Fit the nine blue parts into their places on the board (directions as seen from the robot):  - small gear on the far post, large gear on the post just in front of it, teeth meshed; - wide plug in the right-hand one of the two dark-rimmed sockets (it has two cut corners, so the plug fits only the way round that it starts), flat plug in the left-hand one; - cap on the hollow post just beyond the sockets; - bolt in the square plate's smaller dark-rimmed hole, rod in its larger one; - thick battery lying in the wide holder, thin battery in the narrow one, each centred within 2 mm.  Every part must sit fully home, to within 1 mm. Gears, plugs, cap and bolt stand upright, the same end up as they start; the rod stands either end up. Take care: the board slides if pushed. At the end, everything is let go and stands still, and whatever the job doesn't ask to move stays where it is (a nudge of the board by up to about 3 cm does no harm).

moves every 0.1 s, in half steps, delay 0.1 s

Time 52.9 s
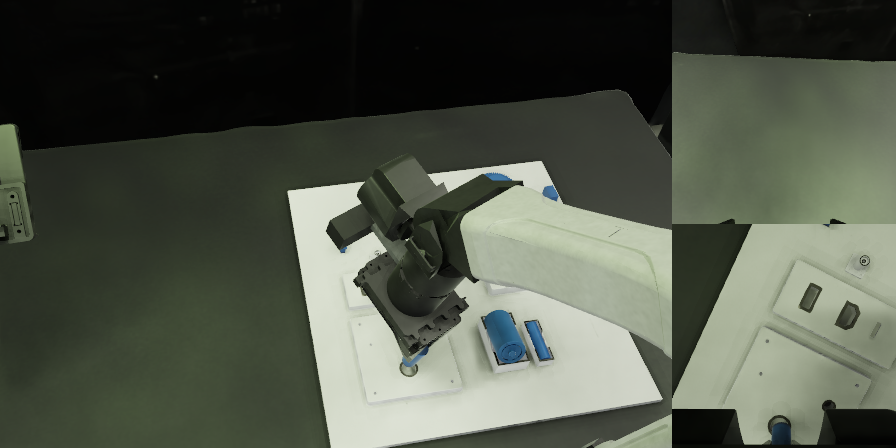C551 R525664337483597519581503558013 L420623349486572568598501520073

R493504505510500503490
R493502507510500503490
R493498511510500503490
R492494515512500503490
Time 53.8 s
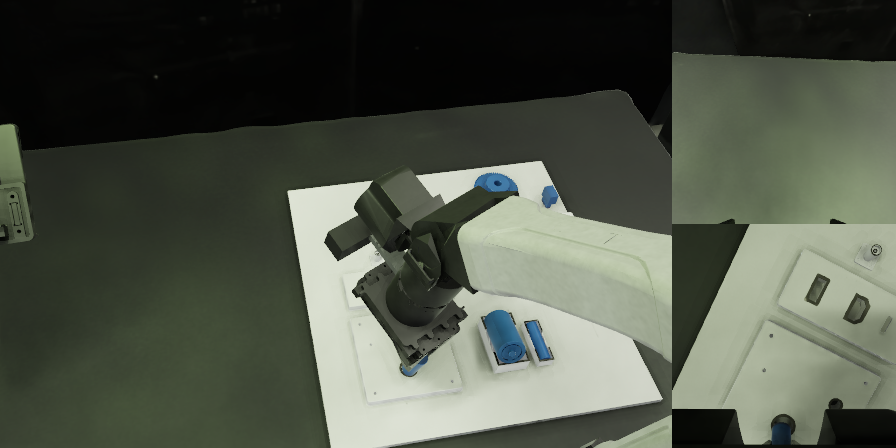C551 R525666336483597519581503559013 L420623349486572568598501520073

R499494508
R500496502
hold
R502500496
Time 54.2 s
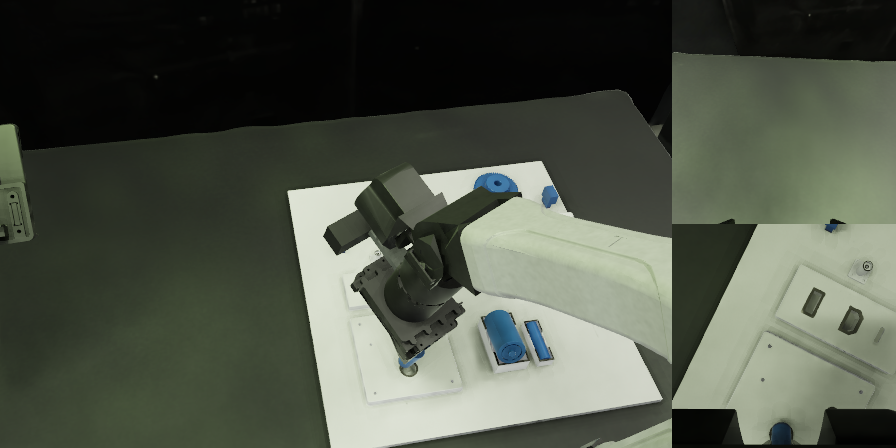C551 R524665338481596523581502558013 L420623349486572568598501520073

R502500496
R502500496
R502500496
R502500496
R502500496
R502500496
R502500496
R502500496
R502500496
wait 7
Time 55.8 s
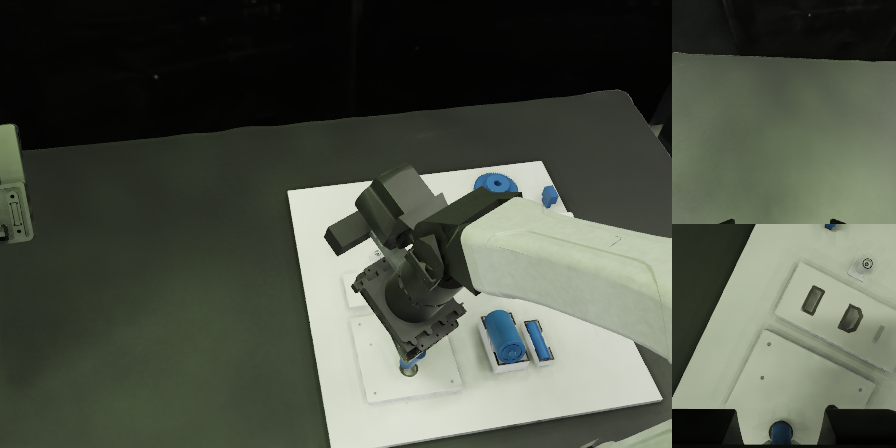C551 R524665337482596522581502558013 L420623349486572568598501520073

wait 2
R500508500498502500490
R500514498
R500516498496502498490
R500516498
R502514496496502498490
R507516491494502497490
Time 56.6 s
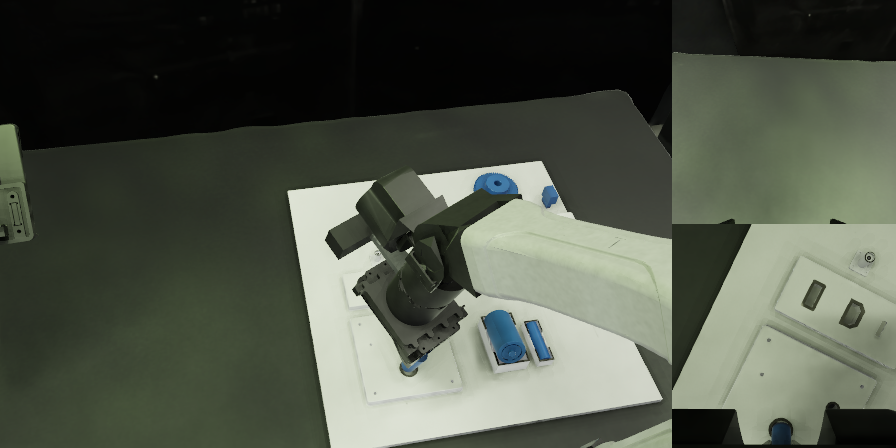C551 R525666336482596521581502558013 L420623349486572568598501520073

R512518483493502495490
R515516478491502493490
R525518463483502488490
R537520448478502483490
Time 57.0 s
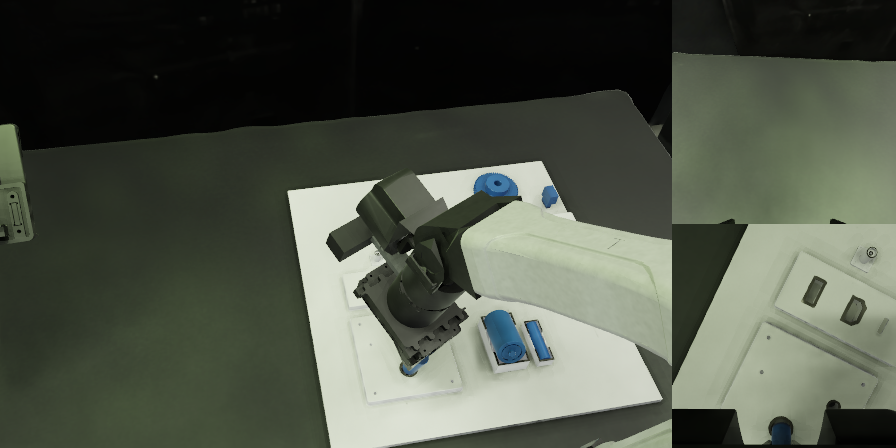C551 R525666336483596521581502558013 L420623349486572568598501520073

R534518452470502478490
R529516457463502475490
R525514465459502471490
R522512470458502469490
R510510485463502473490
R502508498470502478490
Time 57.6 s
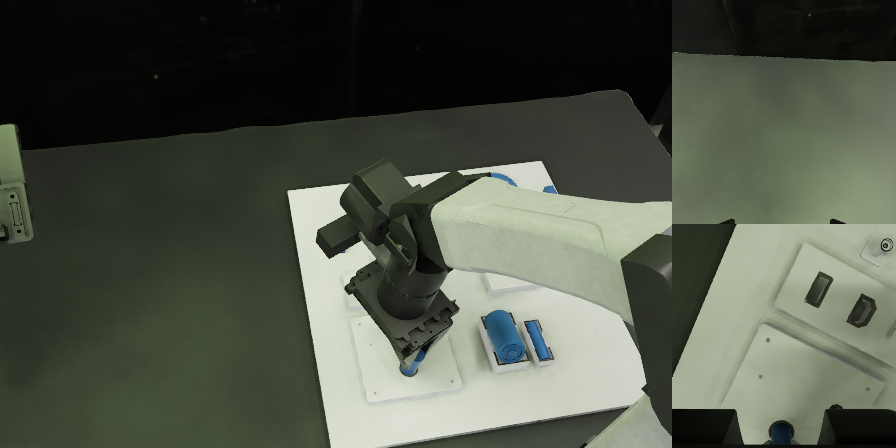C551 R525667336492599508581502558013 L420623349486572568598501520073

R500506498478502485490
R500506500485502490490
R500506502489502493490
R493510511491502493490
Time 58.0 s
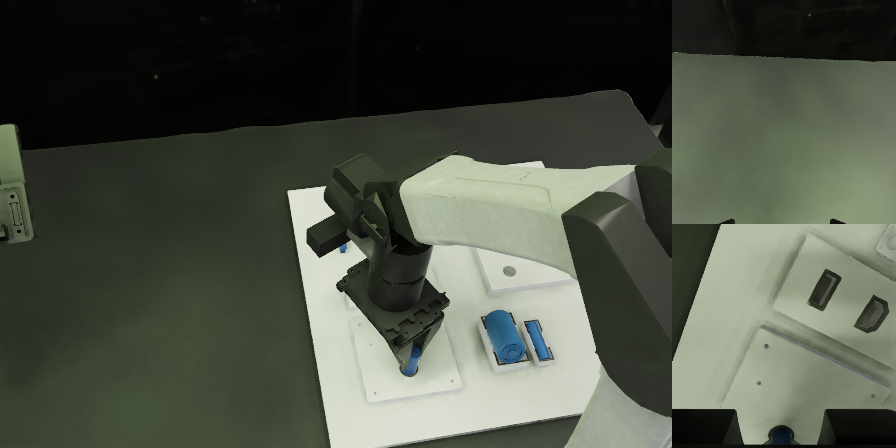C551 R524668337497600501581502558013 L420623349486572568598501520073

R488514517495502495490
R485514522
R485516522
R488514517
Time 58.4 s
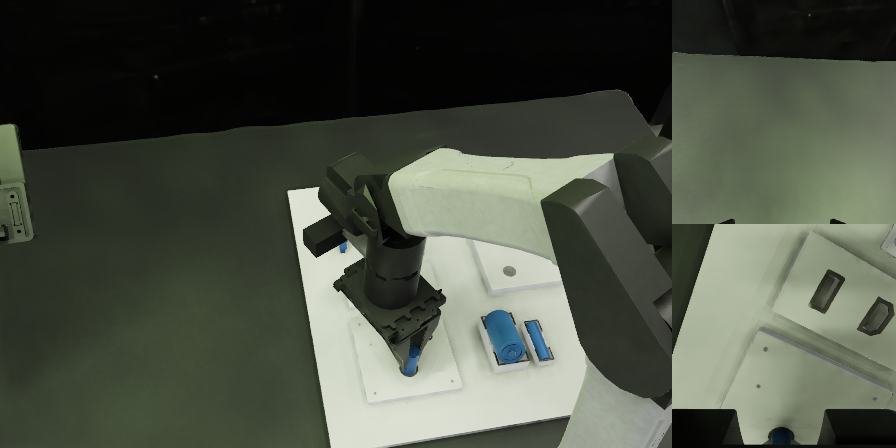C551 R524669337500600497581502558013 L420623349486572568598501520073

R492514513504502502490
R495512507505502505490
R498512502507502505490
R500512500507502505490
R500512502506502503490
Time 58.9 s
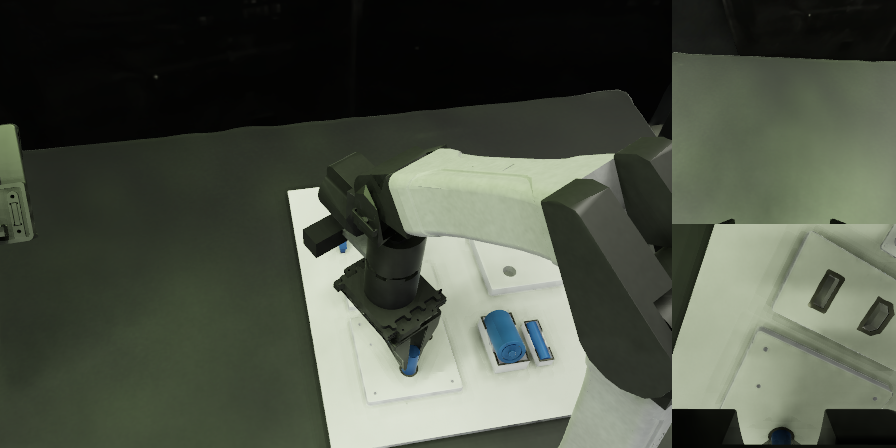C551 R524669337499600498581502558013 L420623349486572568598501520073

R500512502
R500512502
R500512502
R500512502
R500512502
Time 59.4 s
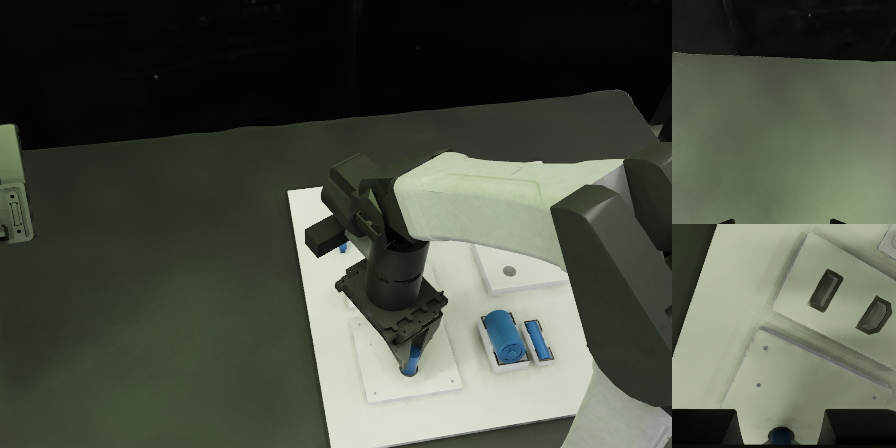C551 R524669337498600500582502558013 L420623349486572568598501520073

R500512502
R500512502
R500504500500500500522
R500498500500500500522
R500488500500500500520
R498476504
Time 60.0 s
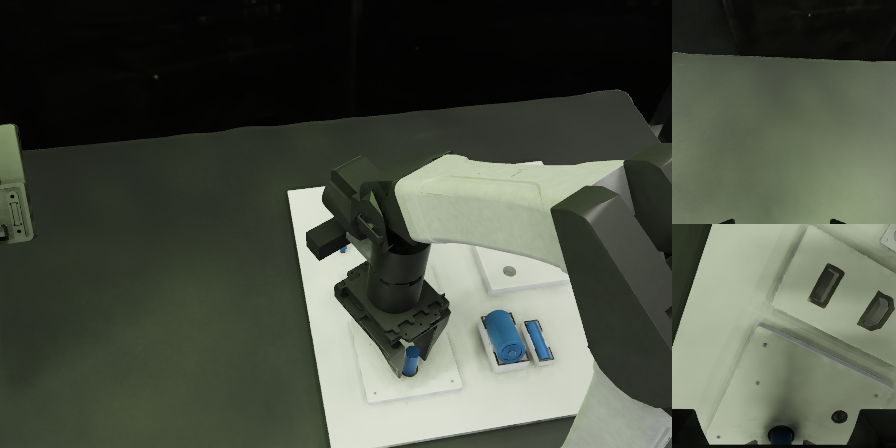C551 R525669336498600499582502558035 L420623349486572568598501520073

R507446489494496497500
R519418476489492493500
R518400516498500500500
R519398557509506507500
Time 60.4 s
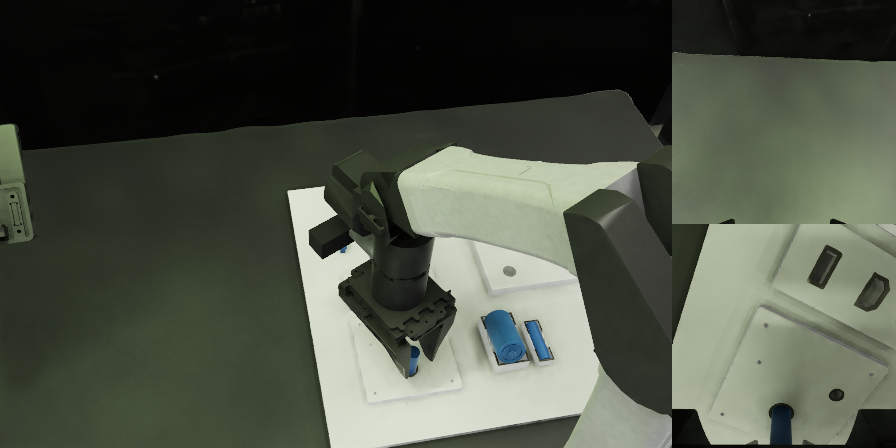C551 R526664334501600496581502558034 L420623349486572568598501520073

R535432579509518507500
R553462579505526505500
R560488568498528500500
R559500564494528499500
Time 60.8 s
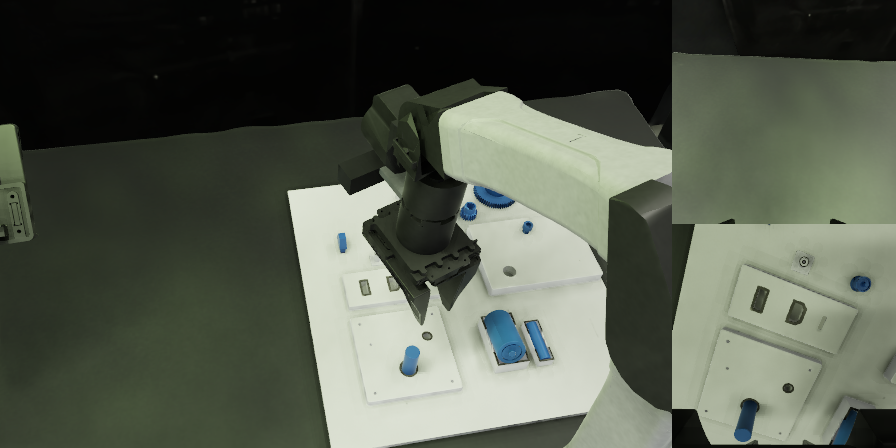C551 R533654346497600502589502545034 L420623349486572568598501520073

R558506568494528499500
R556504569496526500500
R556504571496528500500
R558504572496528500500
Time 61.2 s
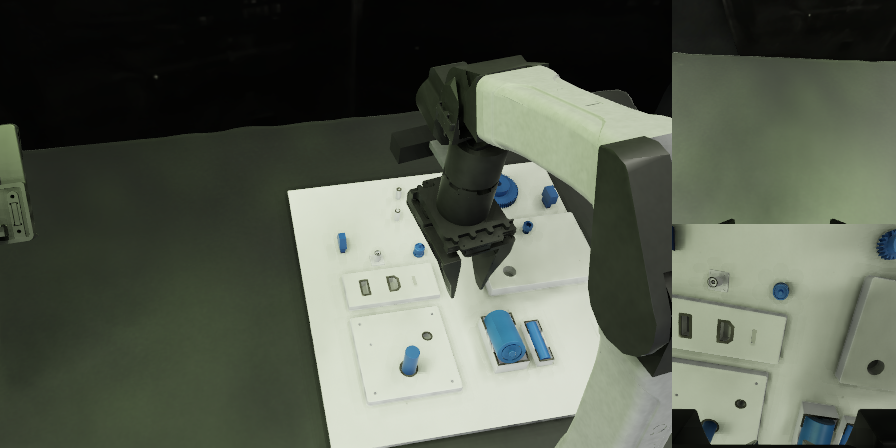C551 R542656355498600500595502531034 L420623349486572568598501520073

R556506567496528500500
R558506566494530499500
R558506566494532499500
R557506563494532499500
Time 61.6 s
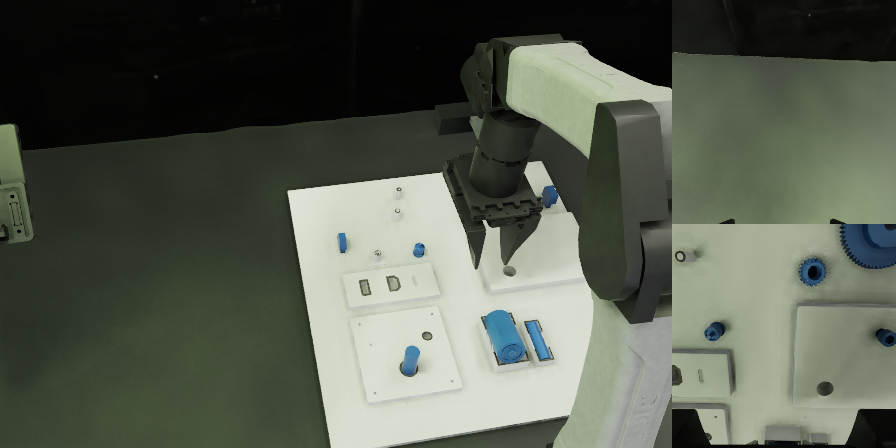C551 R552658367498600498599502513034 L420623349486572568598501520073

R557508563494530499500
R553506559496526500500
R548506552496520500500
R541506543496516500500
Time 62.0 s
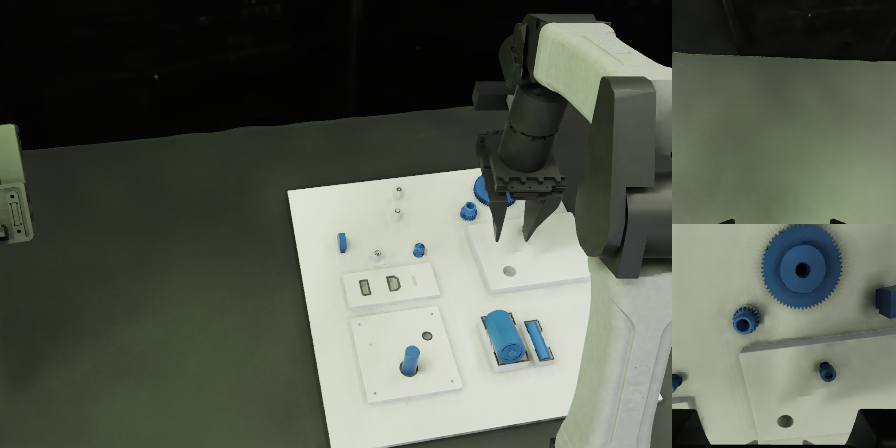C551 R559659376498600499600502501034 L420623349486572568598501520073

R529504528496512500500
R523504523496508500500
R520504521498508500500
R521506525498506500500
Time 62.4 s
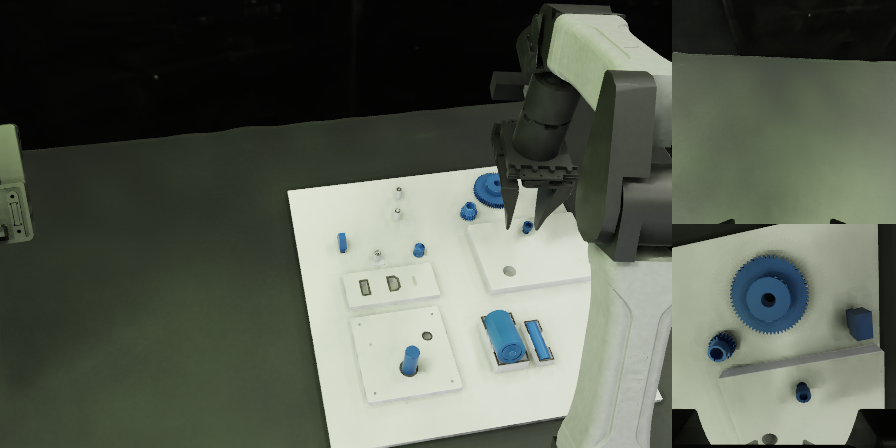C551 R563660381498600498600502496034 L420623349486572568598501520073

R521506525500506500500
R521506523500506500500
R520506521500506500500
R519506523
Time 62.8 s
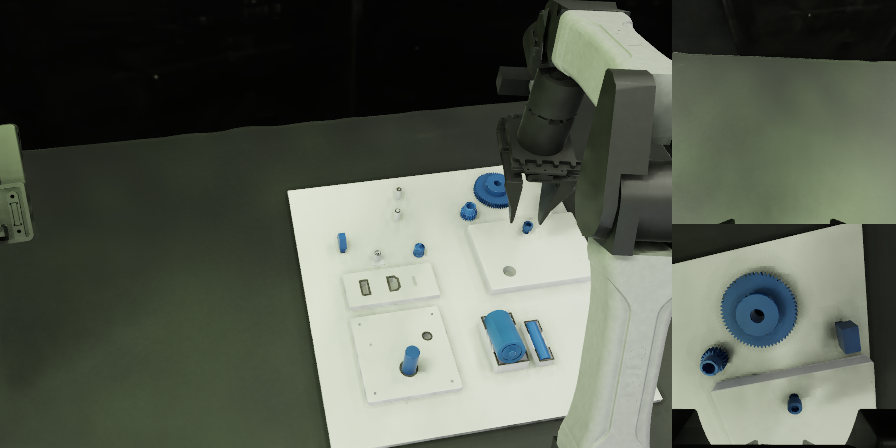C551 R565660383498600499600502494034 L420623349486572568598501520073

R519506523
R516506518
R513506510
R511504505
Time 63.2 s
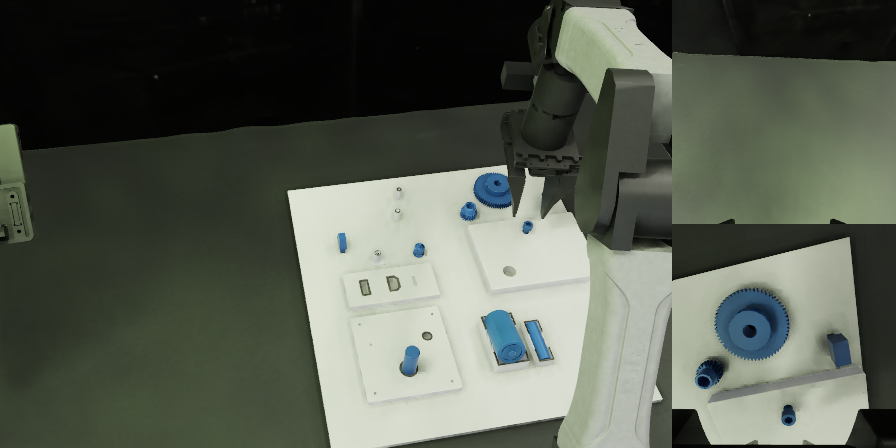C551 R566660386498600501600502493034 L420623349486572568598501520073

R509504505
R509504505
R509504507
R509504505
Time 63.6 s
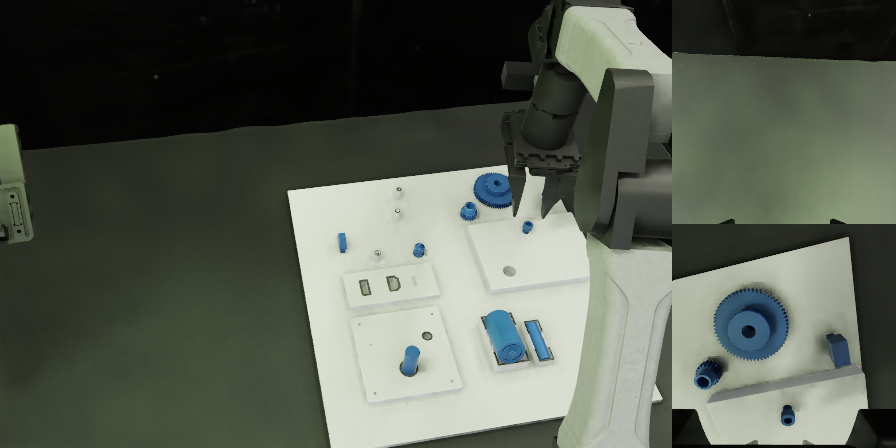C551 R567660386498600500600502493034 L420623349486572568598501520073

R506504501
hold
hold
hold
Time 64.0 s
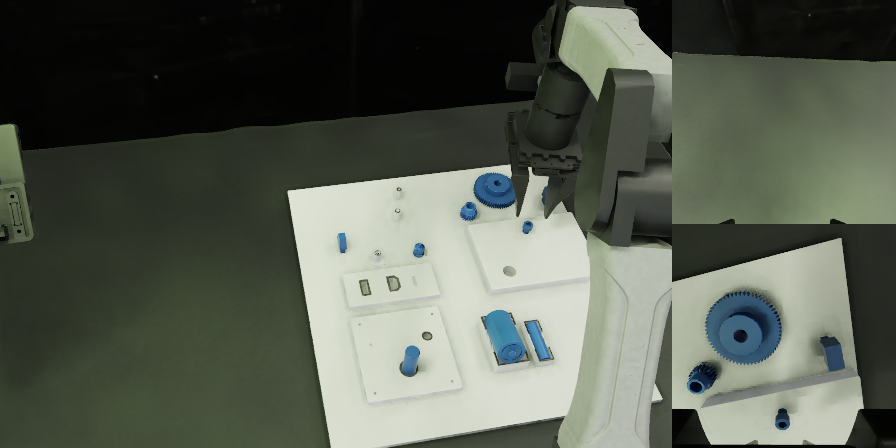C551 R568661386498600499600502492034 L420623349486572568598501520073

hold
R501512508504500500500
R500522514506500499500
R502528518508500499500
R502532518508500499500
R501536510
R501536504502500500500
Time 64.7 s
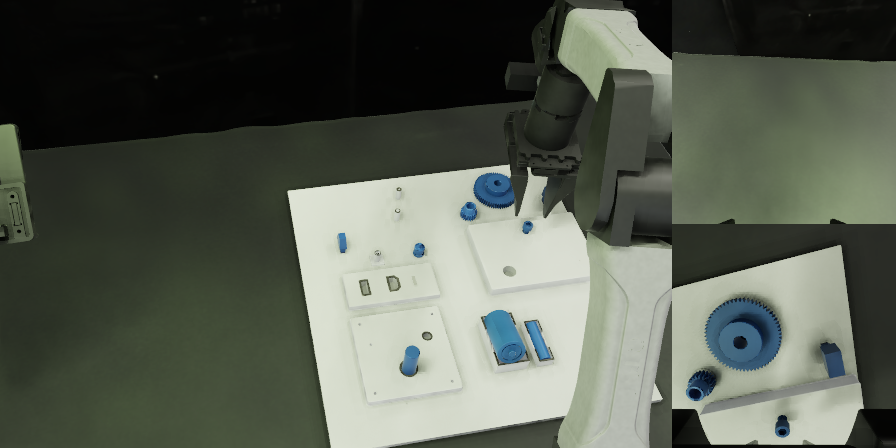C551 R568662387498600501600502492034 L420623349486572568598501520073

R500534500
R500532500500500500500
R500532498
R500526500
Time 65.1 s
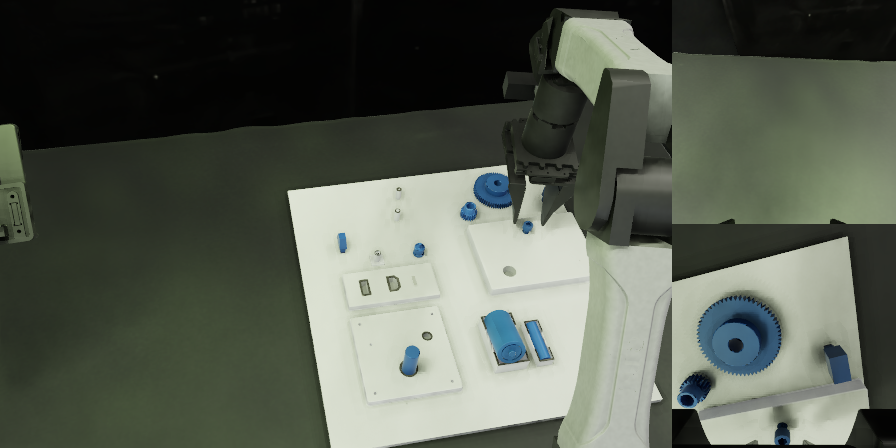C551 R568665386498600499600502492034 L420623349486572568598501520073

R500522502
R501518504
R501516506
R501516504
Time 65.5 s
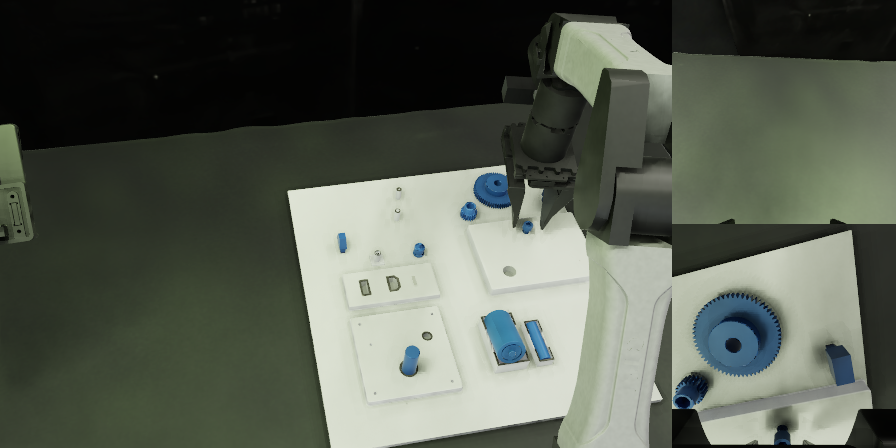C551 R568666386498600499600502492034 L420623349486572568598501520073

R501516504
R501512504
R501506506
R501502504
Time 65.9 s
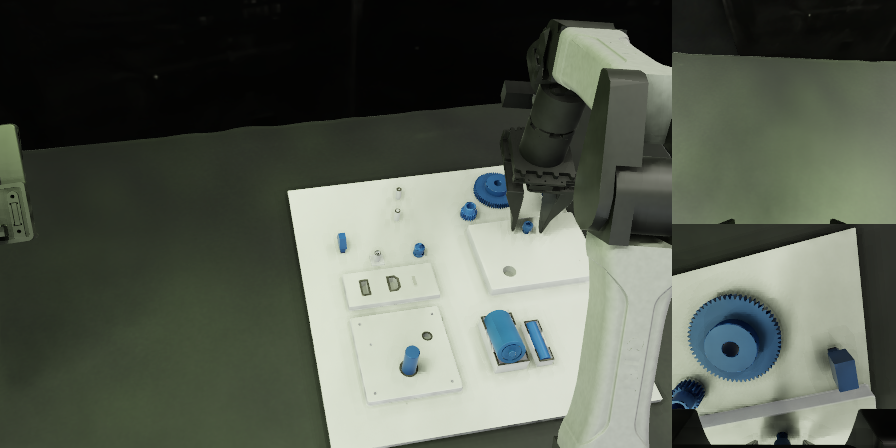C551 R568668386498600500600502492034 L420623349486572568598501520073

hold
hold
hold
hold
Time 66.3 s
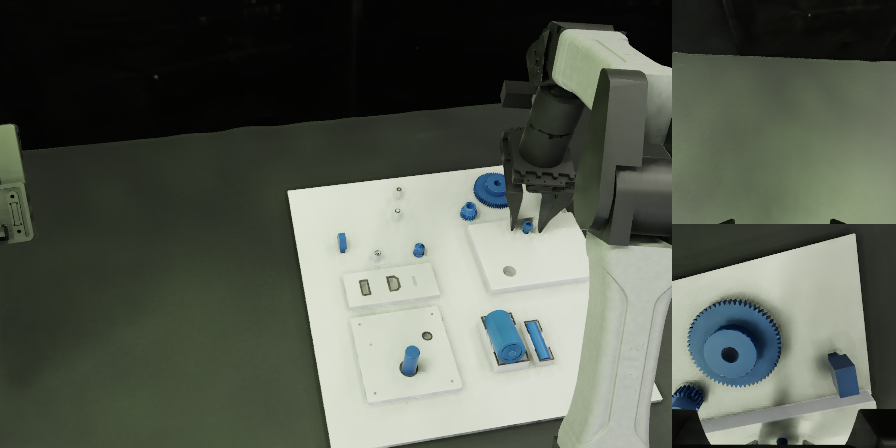C551 R568669386498600500600502491034 L420623349486572568598501520073

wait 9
R498498500498500500466
R500498500498500500466
R500498500498500500480
R500496500498500500491
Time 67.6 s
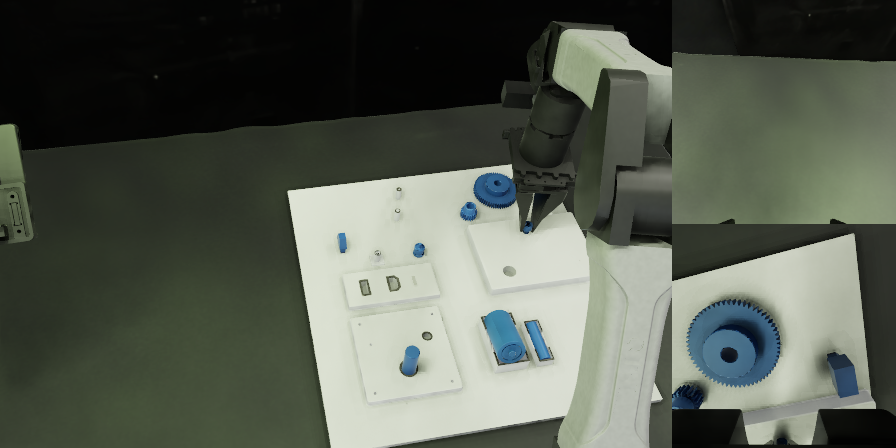C551 R568669386498600500600502491010 L420623349486572568598501520073

R500498500498500500491
R500498500498500500491
hold
hold
hold
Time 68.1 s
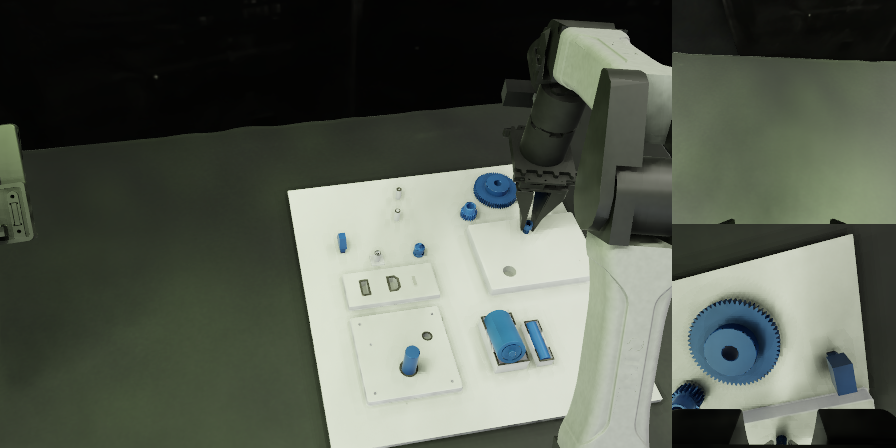C551 R568668386498600500600502491010 L420623349486572568598501520073

R500504500
R499484494
R498462488496500501491
R483438504512494501491
